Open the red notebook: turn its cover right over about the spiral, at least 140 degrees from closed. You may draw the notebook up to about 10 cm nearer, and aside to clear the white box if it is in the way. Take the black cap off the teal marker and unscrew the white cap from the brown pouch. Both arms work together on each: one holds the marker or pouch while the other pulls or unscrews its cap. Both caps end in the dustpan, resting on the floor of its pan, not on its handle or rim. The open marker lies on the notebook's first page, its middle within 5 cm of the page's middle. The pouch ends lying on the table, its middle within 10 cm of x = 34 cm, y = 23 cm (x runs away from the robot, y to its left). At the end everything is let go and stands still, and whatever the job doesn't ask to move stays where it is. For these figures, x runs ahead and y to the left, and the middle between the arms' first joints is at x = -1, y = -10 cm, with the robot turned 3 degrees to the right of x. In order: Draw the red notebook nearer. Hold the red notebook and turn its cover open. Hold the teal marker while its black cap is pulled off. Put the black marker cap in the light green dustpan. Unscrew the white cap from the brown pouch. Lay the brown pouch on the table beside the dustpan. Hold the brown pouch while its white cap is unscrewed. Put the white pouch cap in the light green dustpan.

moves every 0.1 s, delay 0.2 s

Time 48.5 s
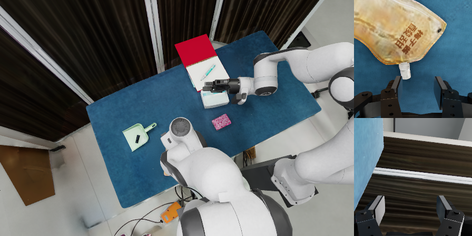C573 R532743363400499499501401489061e634640318 L507768303504600508446496584038e529620228

R505496485491505499500 L512505493497489497500
R506497487493504498500 L510504494497492497500
R506497488494502498500 L508503494497494498500
R506498490495501498500 L507503494498496498500
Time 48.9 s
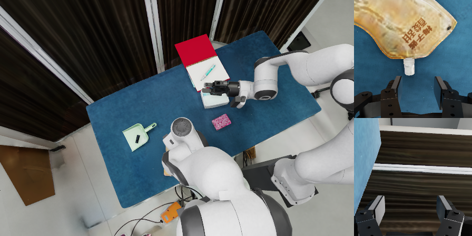C573 R532743361400498505502400495061e633638316 L509769303506600507439498579038e528620228

R506498491496501498500 L506502494498496498500
R506499491496501498500 L506502494498497498500
R506499491496500498500 L505502495498497499500
R505500492497500498500 L504501496
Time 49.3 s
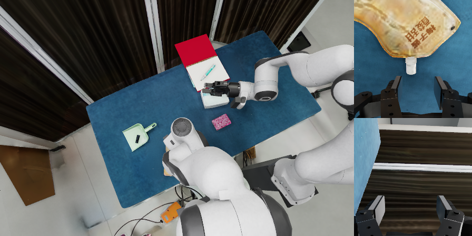C573 R532742360400498506501400497061e633637315 L510769302506600507437499577038e528620228

R504500495 L503501497
R502500497 L501500498
hold
hold
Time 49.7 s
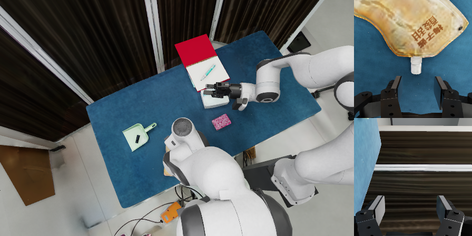C573 R534742358400499507501400499061e634636314 L511770301507600506435501576038e529620228

R498501501
R499502502
R499502502
R499501502
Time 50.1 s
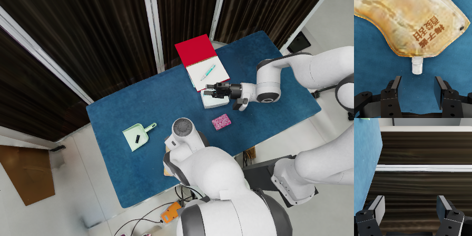C573 R534742358400500506499400500061e634635313 L511770301507600505435501576038e528620229

R499501501
R499501501
R499501501
R499501501
R499501501 L499505500
R499501501 L499510500
R499501501 L498520499
R499501502 L498530500
R499501502 L499534501500501499500
R499501501 L500535502
L501529503
L501523505
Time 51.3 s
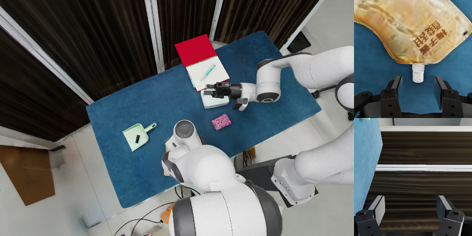C573 R534742358400500507500400500061e634635313 L511775300505600505436499577038e524621233

L503516507
L503510508
L504507509
L504505509
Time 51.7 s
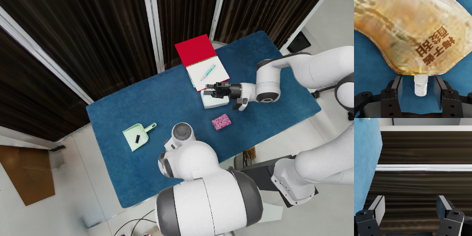C573 R533742358400500507500400500061e634636313 L510780299506600504435501576038e517623239

L503505509
L503505508
L503505507501500499462e497504509
L502504504501500499462
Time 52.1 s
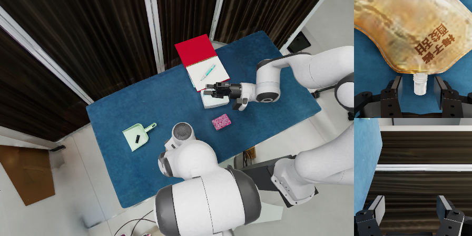C573 R533742358400500507500400500061e634636313 L510781300506600505435501576038e516624240

L502503502501500499465
L501501501501500500473
L499499500500501500482
L499499499500501500485
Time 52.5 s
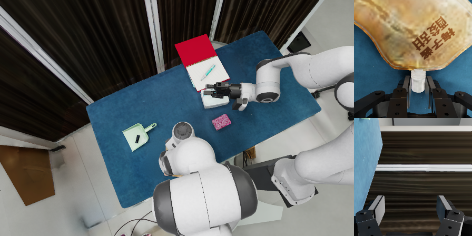C573 R533742358400500507500400500061e634636313 L511782301507600506435500576016e515624242

L499499499500501500485
L499499499500500500485
hold
hold
